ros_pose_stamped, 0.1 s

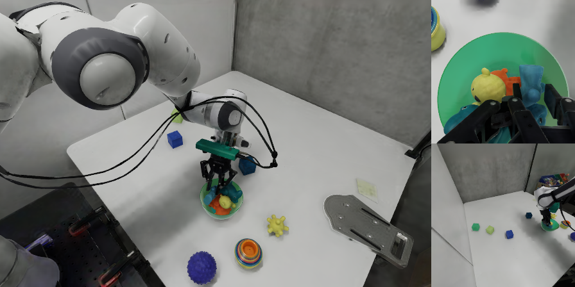R 530 -86 90, -52 -21 -83, -29 96 -7, 33. Camera 195 -399 750, 53 49 -69, 69 -72 2
pose: {position: {x: 0.5298, y: -0.0860, z: 0.0900}, orientation: {x: 0.129, y: -0.947, z: 0.074, w: 0.285}}
gripper: {position: 0.0328}

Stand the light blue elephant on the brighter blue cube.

pose: {position: {x: 0.5298, y: -0.0860, z: 0.0900}, orientation: {x: 0.128, y: -0.947, z: 0.074, w: 0.286}}
gripper: {position: 0.0000}
